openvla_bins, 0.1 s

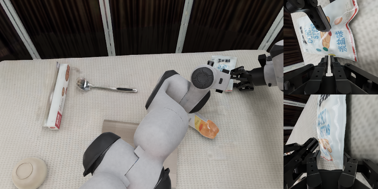R 379 -56 1020, -72 11 68, 60 58 54, 46. L 294 -86 1043, 31 -11 94, -26 95 19, 7. Camera 878, 0 -51 -86

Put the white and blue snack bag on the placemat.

127 126 128 134 122 129 114 128 128 128 128 128 128 21
